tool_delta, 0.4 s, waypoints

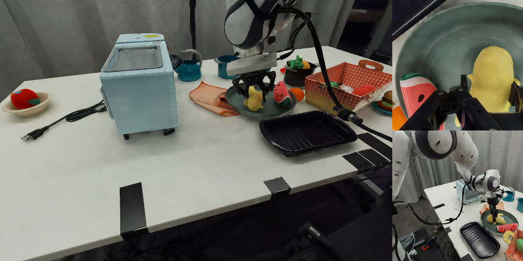R 204 340 604, 27 96 -4, -92 27 28, 48. Camera 377, -2 61 79, 100 3 0

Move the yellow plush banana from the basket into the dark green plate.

R500499498500500500532
